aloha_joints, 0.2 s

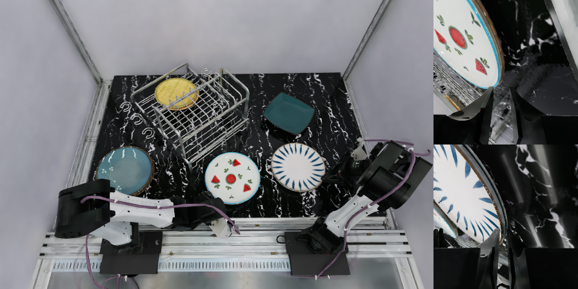R joints -43 103 54 -50 -38 -16, 227 -382 42, 32 53 -79, -40 -68 -61, 6. L joints -80 82 31 -8 -24 57, 149 51 50, 49 -39 -78, -60 50 -63, 20. Camera -169 11 963, 50 1 -86, 0 -100 -1
[-1.390, 1.429, 0.540, -0.148, -0.421, 0.997, 0.23, -0.755, 1.796, 0.940, -0.872, -0.661, -0.271, 0.06]

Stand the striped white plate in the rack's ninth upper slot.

[-1.386, 1.424, 0.547, -0.086, -0.363, 1.019, 0.23, -0.813, 1.745, 0.930, -0.876, -0.653, -0.281, 0.00]
